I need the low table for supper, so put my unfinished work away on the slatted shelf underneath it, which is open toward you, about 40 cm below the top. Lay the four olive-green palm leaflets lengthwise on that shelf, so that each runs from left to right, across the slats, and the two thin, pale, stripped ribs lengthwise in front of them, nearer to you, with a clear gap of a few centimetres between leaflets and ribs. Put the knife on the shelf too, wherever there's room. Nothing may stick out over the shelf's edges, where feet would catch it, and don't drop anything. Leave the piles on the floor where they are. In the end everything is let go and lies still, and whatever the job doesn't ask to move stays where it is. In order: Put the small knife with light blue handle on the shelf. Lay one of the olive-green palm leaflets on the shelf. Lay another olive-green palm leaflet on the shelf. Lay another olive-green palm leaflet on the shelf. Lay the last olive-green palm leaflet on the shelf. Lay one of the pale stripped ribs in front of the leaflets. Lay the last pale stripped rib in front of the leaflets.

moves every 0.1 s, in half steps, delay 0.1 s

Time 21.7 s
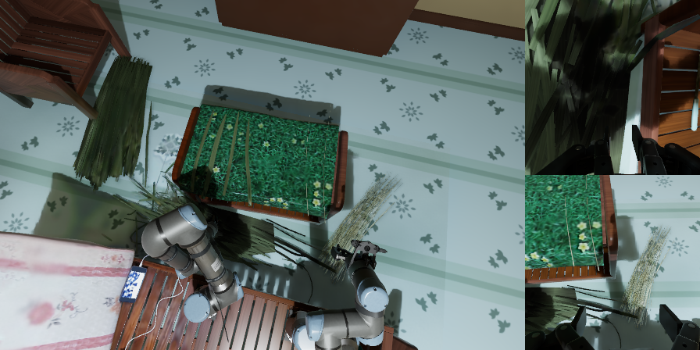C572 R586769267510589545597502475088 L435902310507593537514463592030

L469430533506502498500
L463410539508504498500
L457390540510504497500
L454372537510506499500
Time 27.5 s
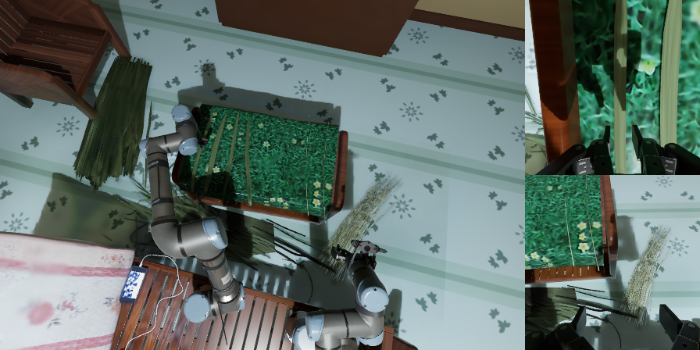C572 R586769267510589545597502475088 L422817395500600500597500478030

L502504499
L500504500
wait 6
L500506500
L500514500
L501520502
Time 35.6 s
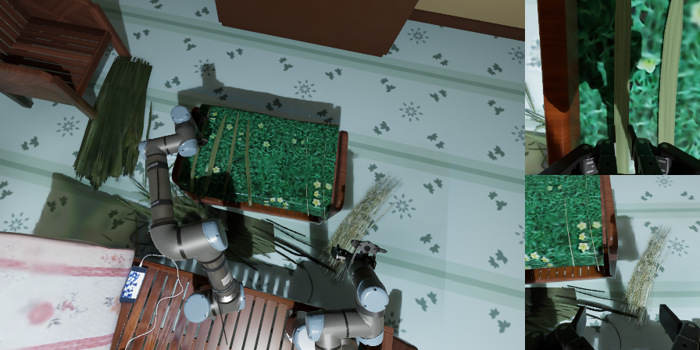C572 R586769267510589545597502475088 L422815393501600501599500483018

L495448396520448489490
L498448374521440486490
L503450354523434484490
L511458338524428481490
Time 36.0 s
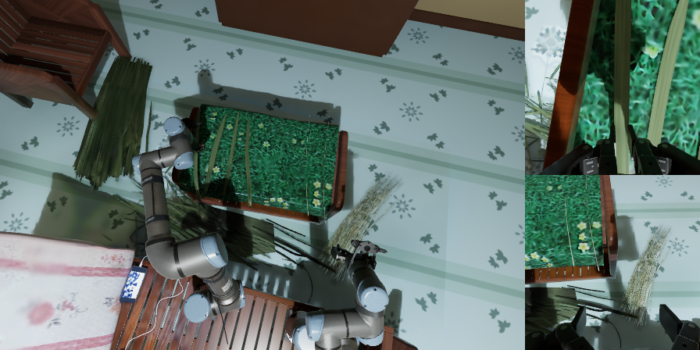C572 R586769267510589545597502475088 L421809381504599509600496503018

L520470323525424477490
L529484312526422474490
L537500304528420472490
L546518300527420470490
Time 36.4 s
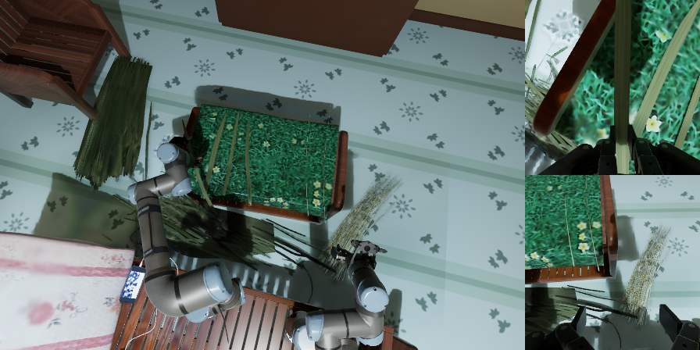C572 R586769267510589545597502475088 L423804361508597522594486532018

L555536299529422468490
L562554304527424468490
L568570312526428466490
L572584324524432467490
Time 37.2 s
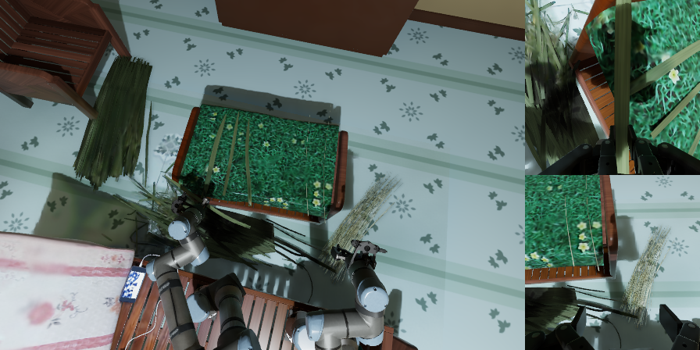C572 R586769267510589545597502475088 L437816317511587548553454571018

L551588410514462476490
L542574431511470480490
L530556451509478485490
L519538470506486490490
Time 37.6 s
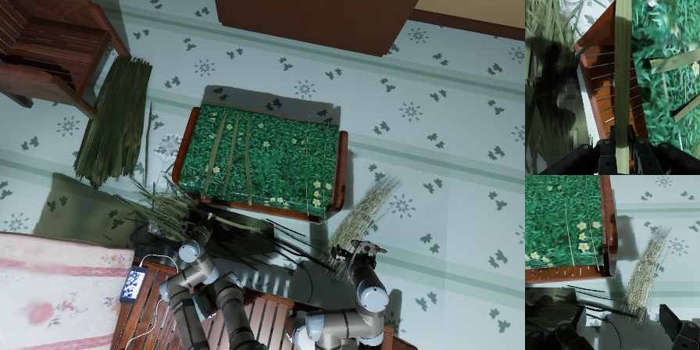C572 R586769267510589545597502475088 L444826306511582556535444575018

L510524483503492495490
L506514490
L503508495
L501506498
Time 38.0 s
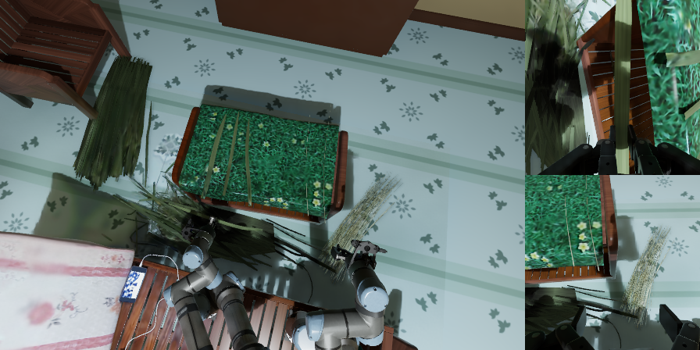C572 R586769267510589545597502475088 L445830303510581558530442576018

L501504498
hold
hold
hold
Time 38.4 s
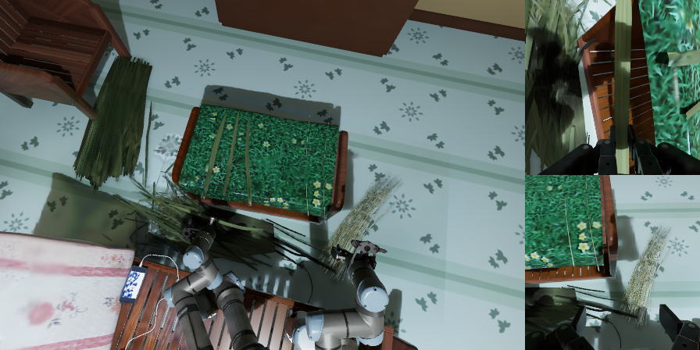C572 R586769267510589545597502475088 L445830303510581558530442576018

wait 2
L499502502
L498508507498500499490
L498520515
L496536524493498498490
L498552532491496496490
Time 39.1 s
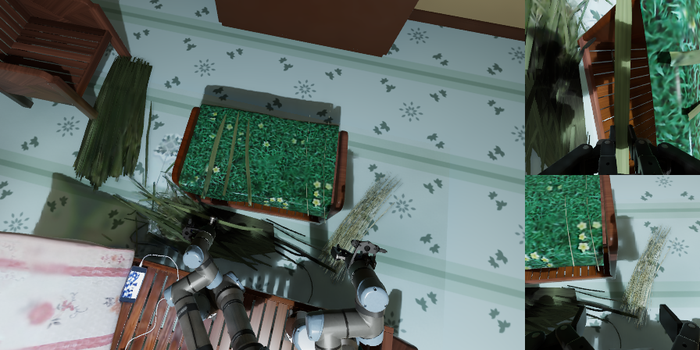C572 R586769267510589545597502475088 L445831303510581557530442576018

L500570537488496495490
L502590541486494495490
L507608544484494496490
L513626542482494496490
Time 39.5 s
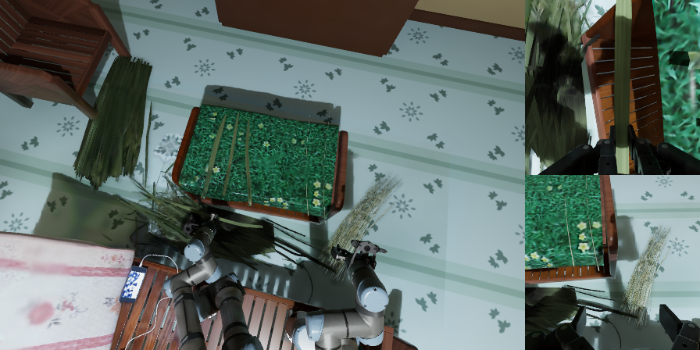C572 R586769267510589545597502475088 L445839308511584554527445579018

L520642536481492497490
L528654528481492497490
L536664517481492497490
L543672505481492499490
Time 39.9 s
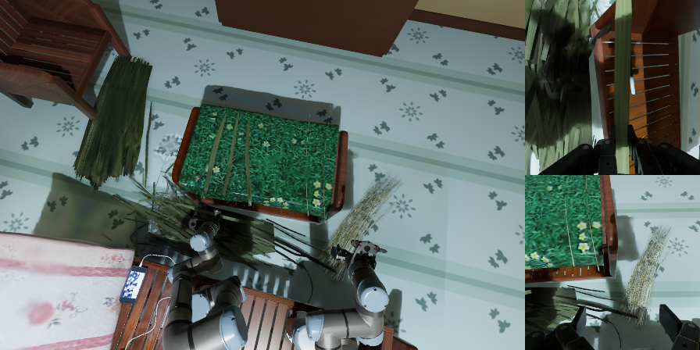C572 R586769267510589545597502475088 L447855312511587547524451584018

L547674492481492499490
L550674479482492501490
L551666466484492500490
L548656456484492502490
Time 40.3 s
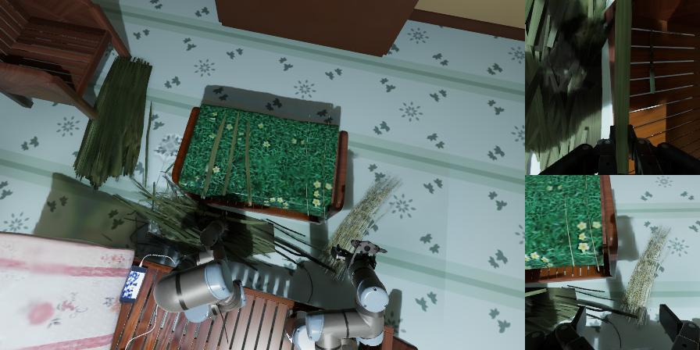C572 R586769267510589545597502475088 L453875312510591541521458588018

L546642448486492502490
L542626446488494503490
L534608450490494503490
L528586456492496502490
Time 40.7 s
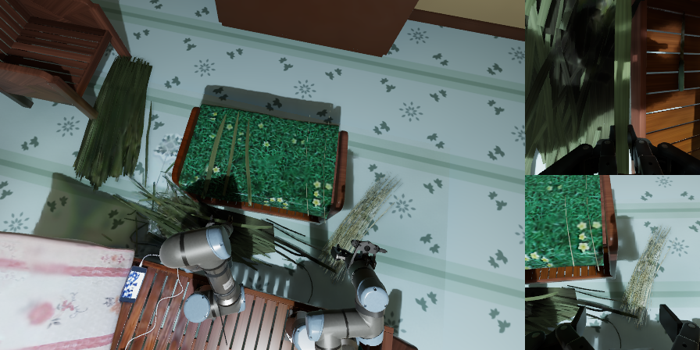C572 R586769267510589545597502475088 L458893307508593536518464591018

L520562466494496502490
L512540476
L507522486
L504512493
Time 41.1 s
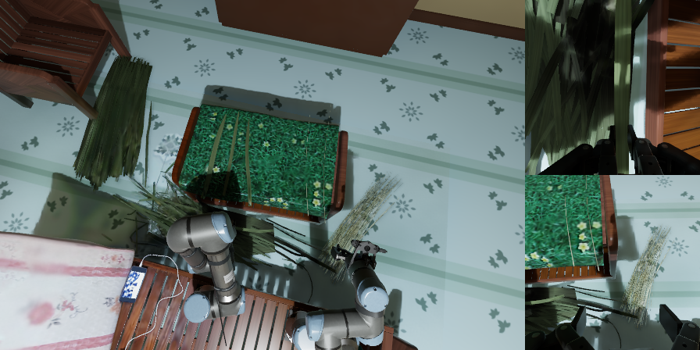C572 R586769267510589545597502475088 L461901303507594533517466593018

L501506496
hold
hold
hold
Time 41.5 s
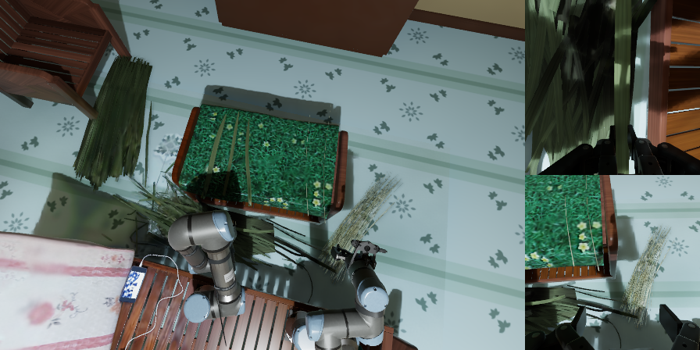C572 R586769267510589545597502475088 L461902302506594533517466593018

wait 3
L501502512
L501508541506500500490
L504518586513500501490
L510530638521500501490
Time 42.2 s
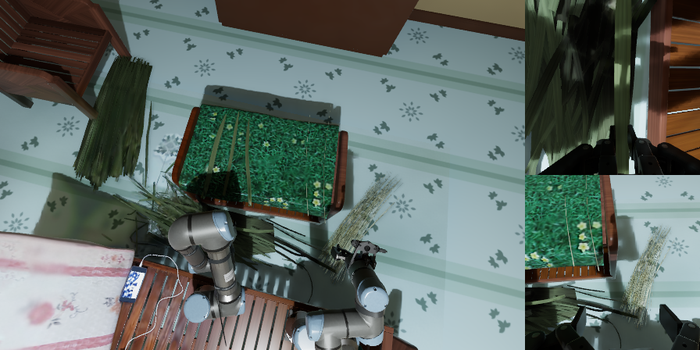C572 R586769267510589545597502475088 L461903303506594533517466593018

L517540690529500501490
L526546731535502499490
L538552761541502498490
L534540708532502498490
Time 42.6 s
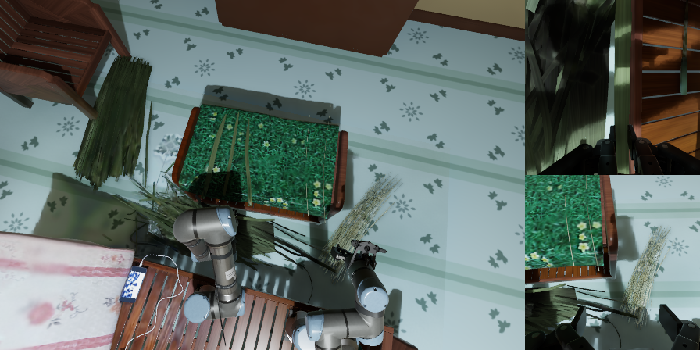C572 R586769267510589545597502475088 L463907323506590543517457588018

L544540716536502497490
L556538719538502494490
L569538732542502493490
L580536733543502491490
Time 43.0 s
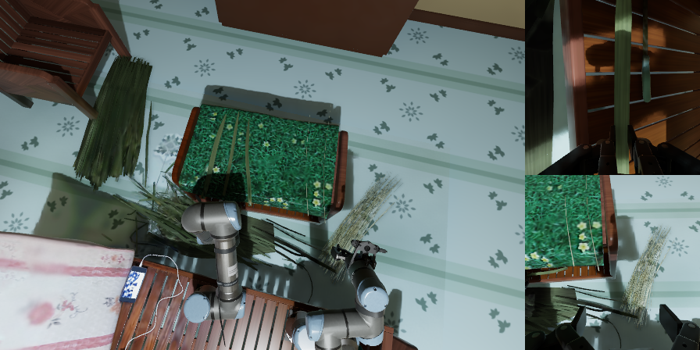C572 R586769267510589545597502475088 L467912350508582556517443581018

L584532718543502491490
L583526689539502490490
L573518652533502491490
L558512609525502493490
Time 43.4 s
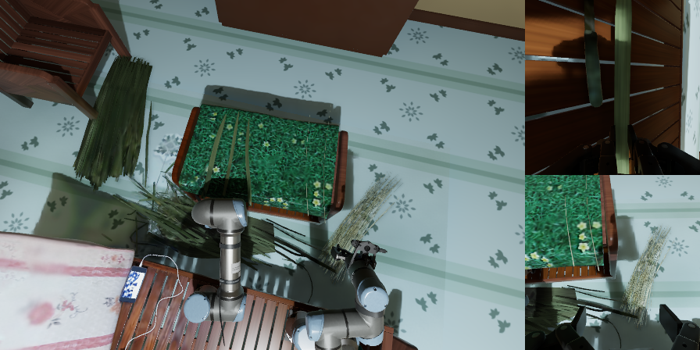C572 R586769267510589545597502475088 L477917377511571570515430569018

L539506570515502496490
L523504539510502497490
L512502522
L507500511
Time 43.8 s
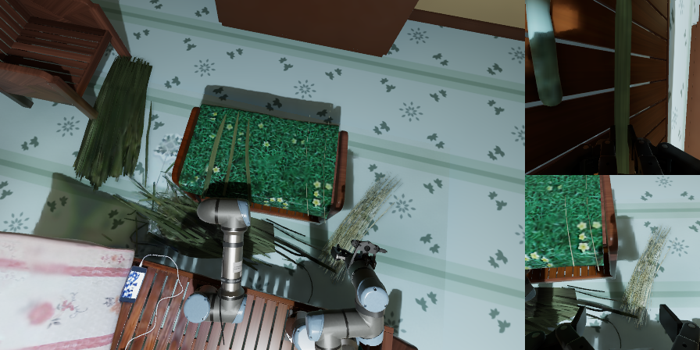C572 R586769267510589545597502475088 L482918387513565575514424563018

L505500505
L505498503
L504498501
hold
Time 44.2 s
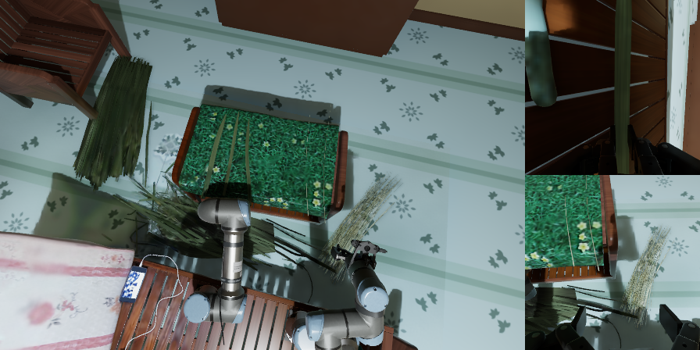C572 R586769267510589545597502475088 L482918388513564575514423563018

hold
hold
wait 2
L498498501500500500514
L498496499500500500512
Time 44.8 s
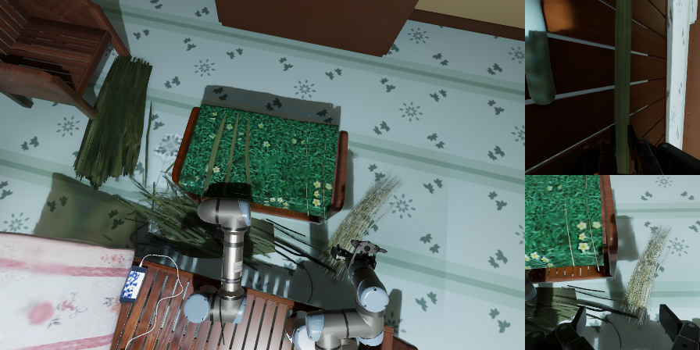C572 R586769267510589545597502475088 L483918388514564575514423563018

L498492499500500500512
L497488497500500500512
L498488499500500500508
L498490499
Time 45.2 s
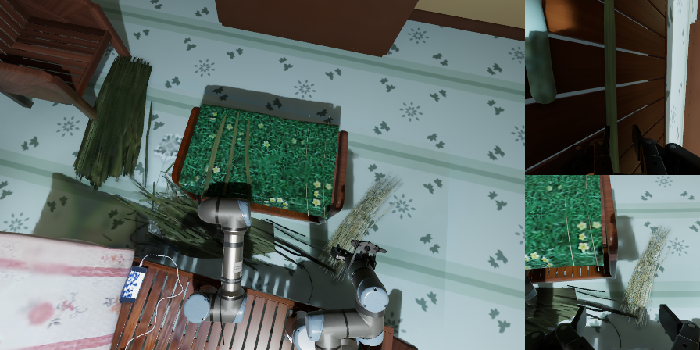C572 R586769267510589545597502475088 L483917388514564575514423563030

L498494501
L498496501
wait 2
L497498490498500501500
L497496464492500502500
L492492422485500504500
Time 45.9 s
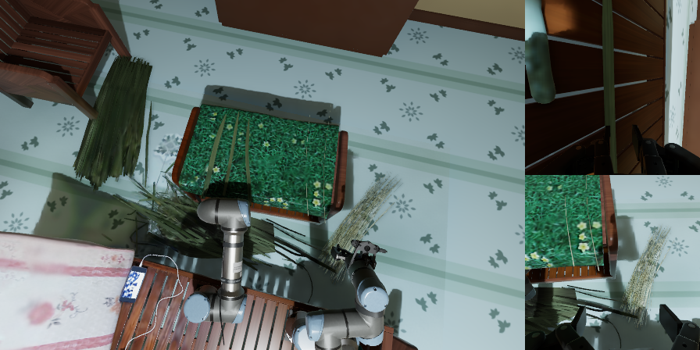C572 R586769267510589545597502475088 L483916387514565575514424563030

L488486369475502509500
L482480314466504511500
L479472262456506514500
L475464217450506515500
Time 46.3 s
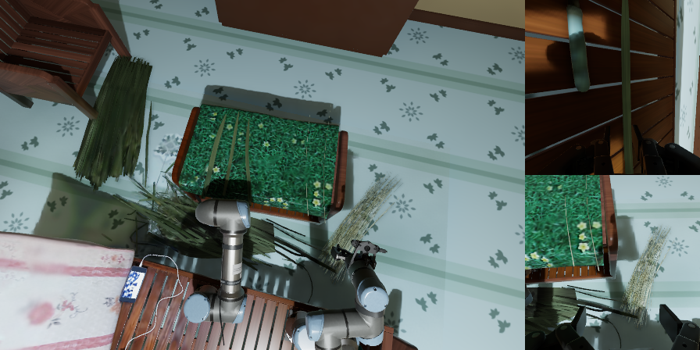C572 R586769267510589545597502475088 L481915374512571569517430570030

L481470269459506511500
L479464247459506511500
L477458233457506511500
L481466288467506509500
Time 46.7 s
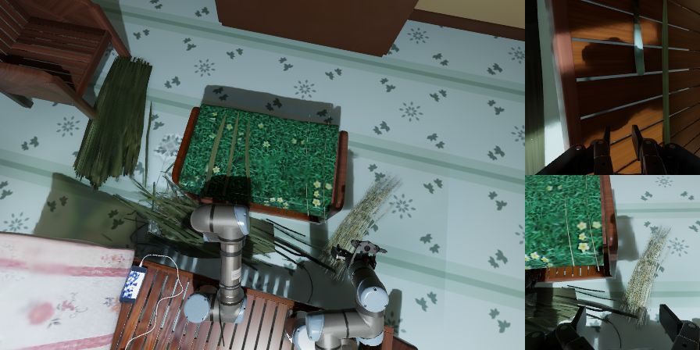C572 R586769267510589545597502475088 L479911343510583554522445581030

L479462272465506509500
L480460276467506509500
L481462286469506508500
L484468322475506507500
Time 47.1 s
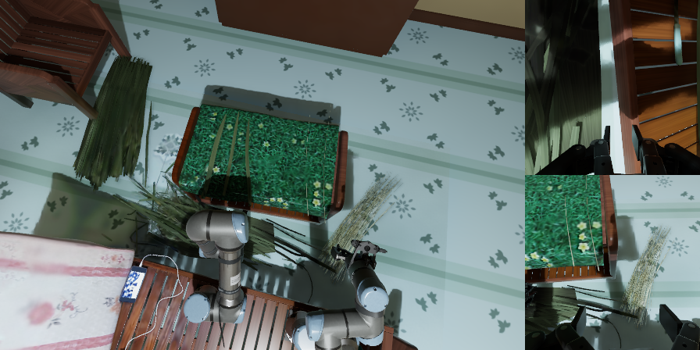C572 R586769267510589545597502475088 L476906316508591541526458587030

L488478377483504505500
L493486425490502503500
L496492462
L497496482
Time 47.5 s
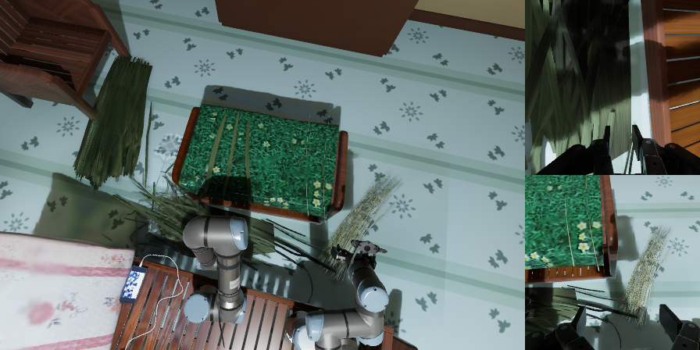C572 R586769267510589545597502475088 L475903299507594533528466590030

L498498492
hold
hold
hold
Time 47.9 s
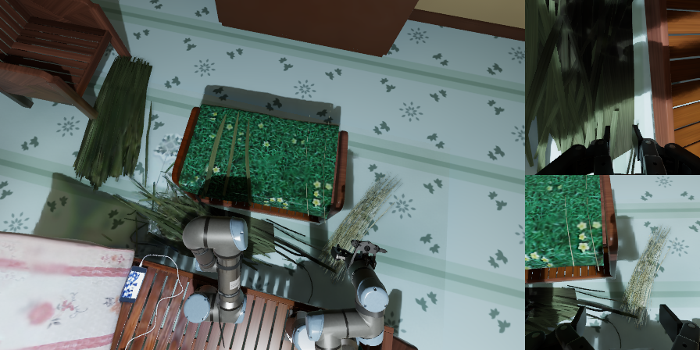C572 R586769267510589545597502475088 L474903297506594533528467590030

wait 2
L501498504
L501486510501504502500
L502466522504506501500
L503440536507510502500
L503412549511514503500
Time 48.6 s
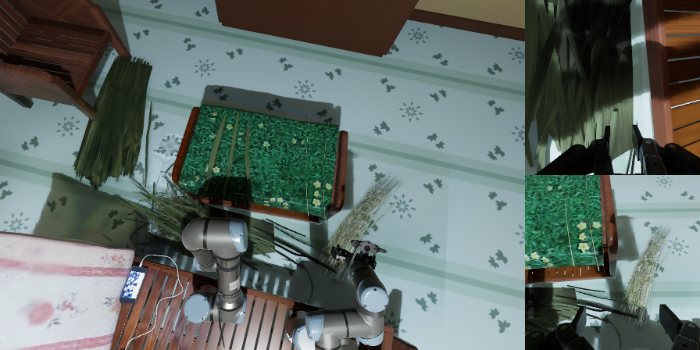C572 R586769267510589545597502475088 L474901298506594533529467590030

L503386557514516505500
L503362559516520504500
L502340555518522506500
L500322548520524507500
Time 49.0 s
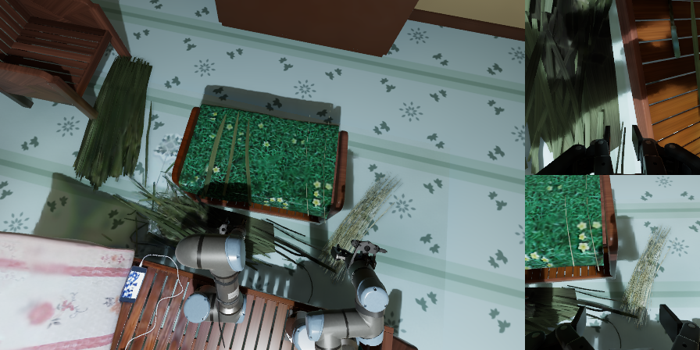C572 R586769267510589545597502475088 L474889304507592537535463586030

L500310537520526507500
L500302523523526508500
L500302506523526508500
L498306492521524511500
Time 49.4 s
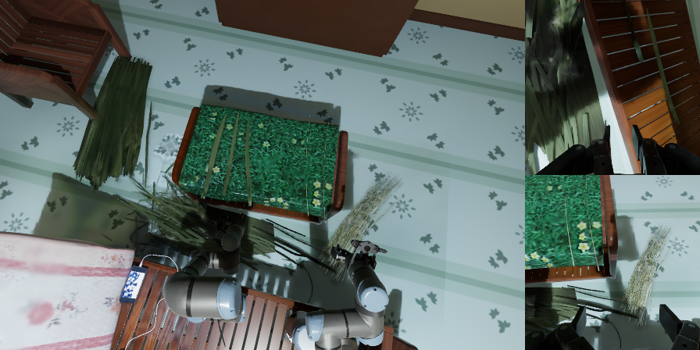C572 R586769267510589545597502475088 L474867309508589544545457578030

L498316478521524511500
L498332468520522511500
L498350461519520509500
L499374459517518508500
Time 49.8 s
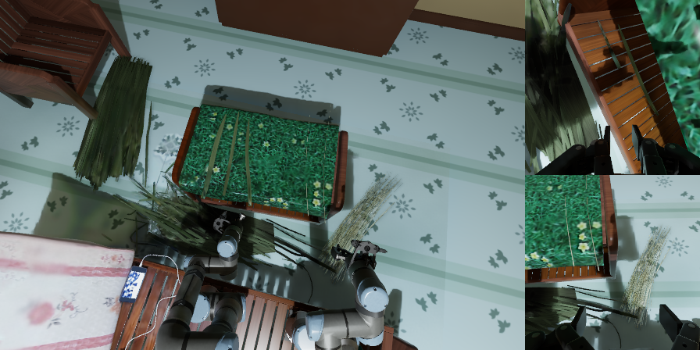C572 R586769267510589545597502475088 L474845308509585551554453569030

L500400461512514507500
L500428469510510506500
L501454479505506503500
L501472487
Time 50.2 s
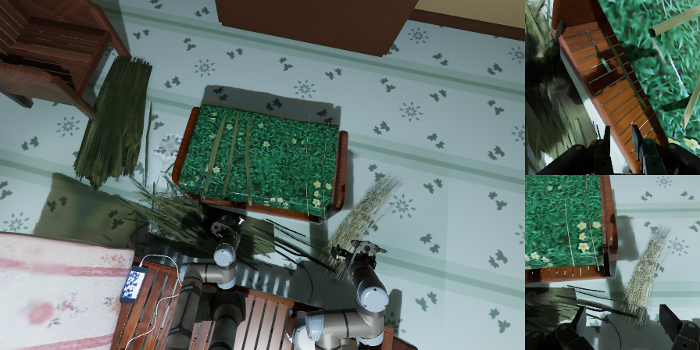C572 R586769267510589545597502475088 L474832303510583556560451563030

L500484494
L501492498
L502496499
hold
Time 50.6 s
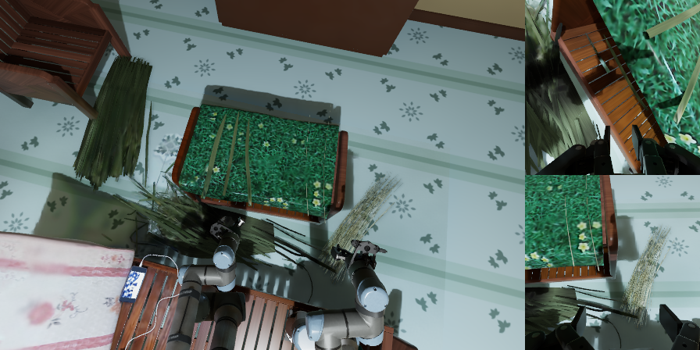C572 R586769267510589545597502475088 L474830302510582556561451562030

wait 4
L501498504
L500490516499504502500
L501480535495508505500
L501470560490514511500
L502458584485520514500
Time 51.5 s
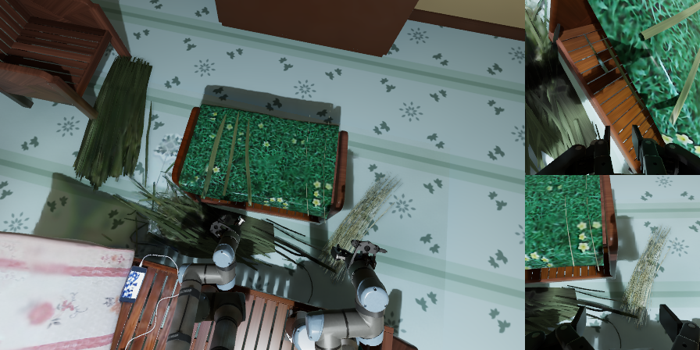C572 R586769267510589545597502475088 L474828304510583555562451561030

L504450609480524518500
L506444631476530521500
L509442651473534524500
L510444665471540524500
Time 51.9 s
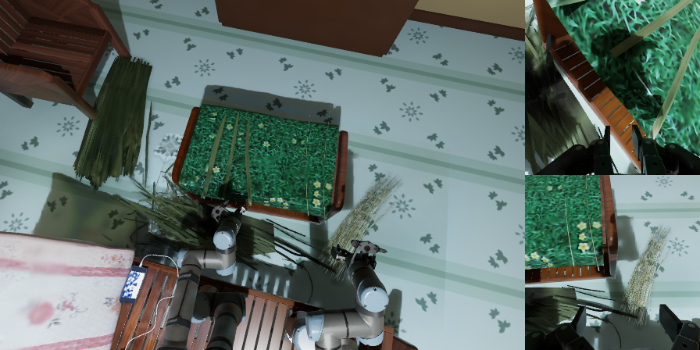C572 R586769267510589545597502475088 L475822316509587548571460558030

L513448674469544525500
L516454680467546525500
L519464683465548524500
L521474681464550522500
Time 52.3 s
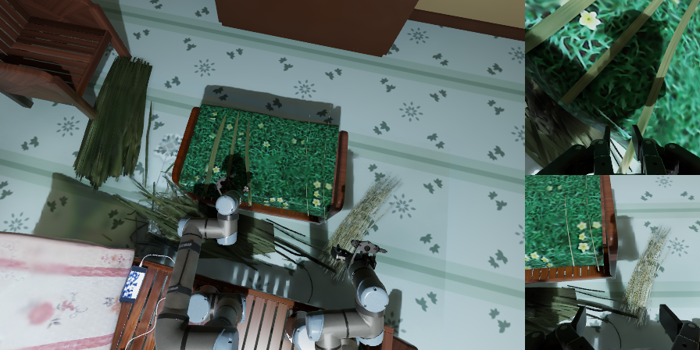C572 R586769267510589545597502475088 L476816336508593535584475549030

L521486674464550520500
L522496664466550519500
L523506651467550517500
L523514635469548514500
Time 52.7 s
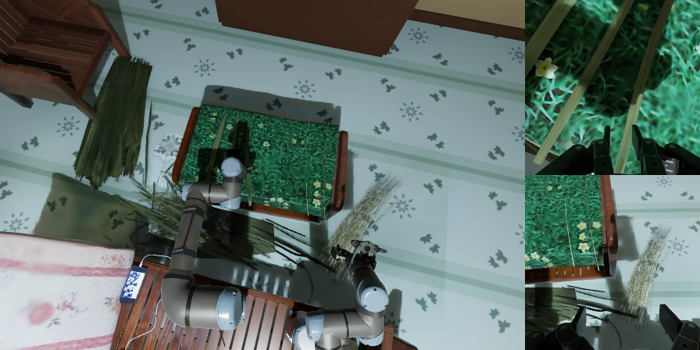C572 R586769267510589545597502475088 L479813357505598520594489533030

L521522619470544512500
L518526601472540512500
L516526583475534509500
L512524563481528507500
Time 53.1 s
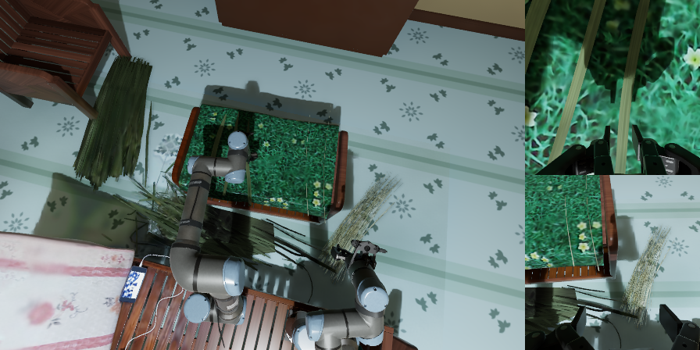C572 R586769267510589545597502475088 L482814372502600507599497516030

L510520545486520504500
L505514528490512503500
L502510516494508502500
L500506508
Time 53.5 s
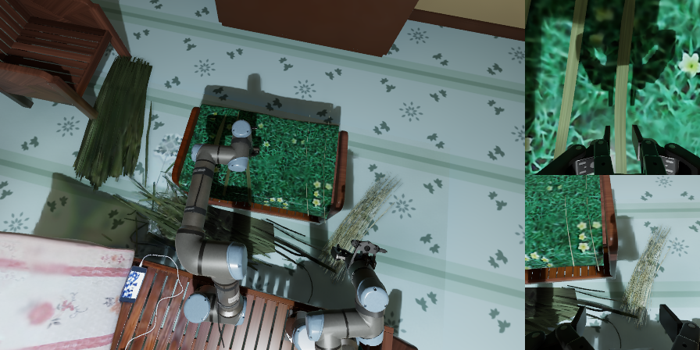C572 R586769267510589545597502475088 L483817379501600500600499506030

L499504504
L499504502
hold
hold
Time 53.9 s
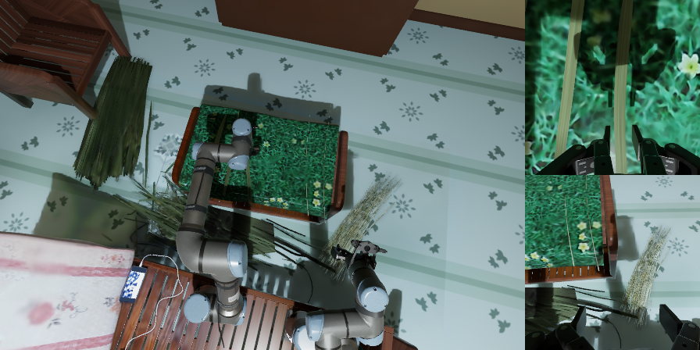C572 R586769267510589545597502475088 L483817379500600499600500505030

hold
hold
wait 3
L502508499500498500505
L502514499500498500505
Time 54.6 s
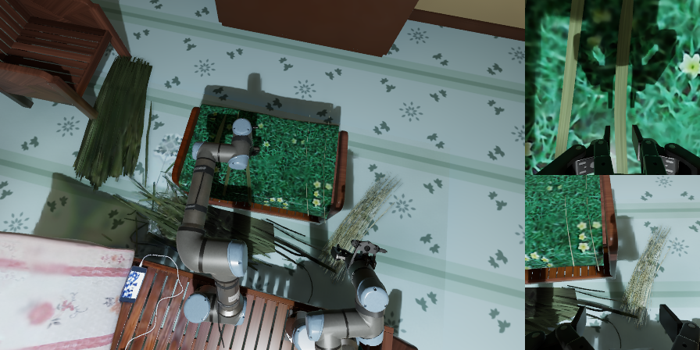C572 R586769267510589545597502475088 L483817379500600499600500505030

L502520499500496500505
L501524498500496500505
L501524498
L501520498
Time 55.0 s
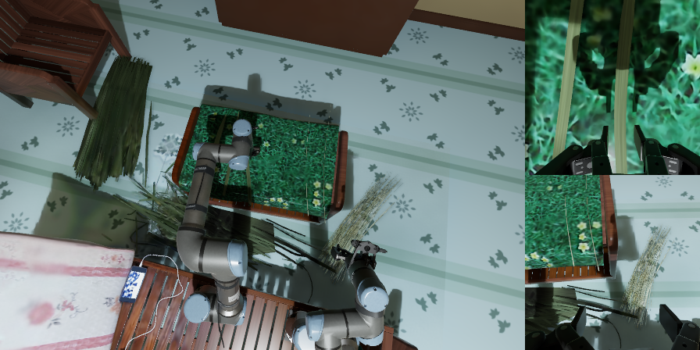C572 R586769267510589545597502475088 L483819379500600499600500506035

L502518499
L502518499
L502518499
L500516500
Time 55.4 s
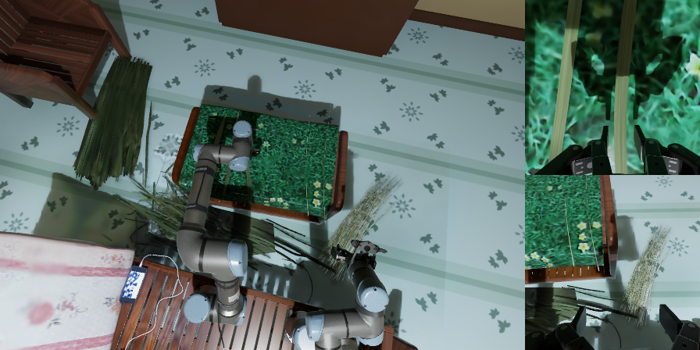C572 R586769267510589545597502475088 L483821379500600500600500507035

L500516500
L499514498
L499514498
L499512498
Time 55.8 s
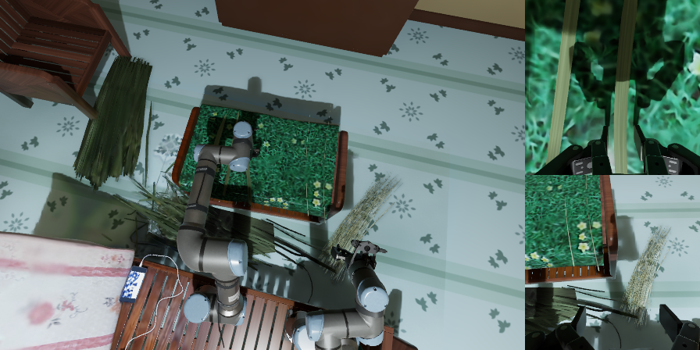C572 R586769267510589545597502475088 L484823379500600500600500507035

L500512500
L500510500
L500510500
L500510500
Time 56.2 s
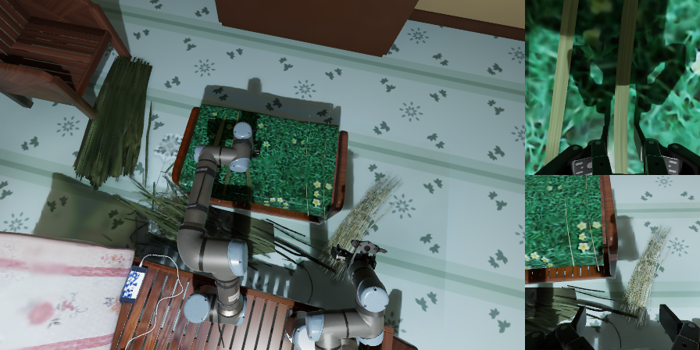C572 R586769267510589545597502475088 L484824379500600500600500507035

L499510498
L499510498
L499510498
L500510500
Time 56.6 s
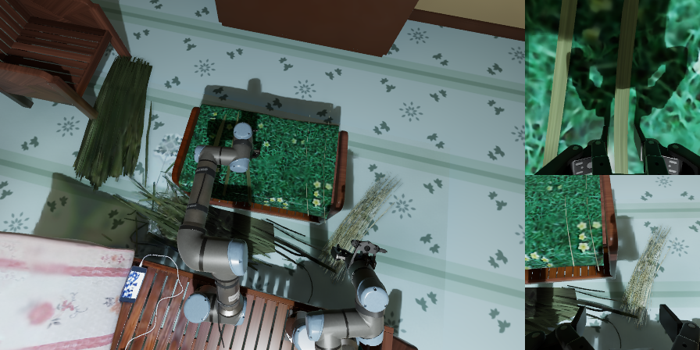C572 R586769267510589545597502475088 L484825379500600500600500507035

L500510500
L500510500
L500508500
L499506498
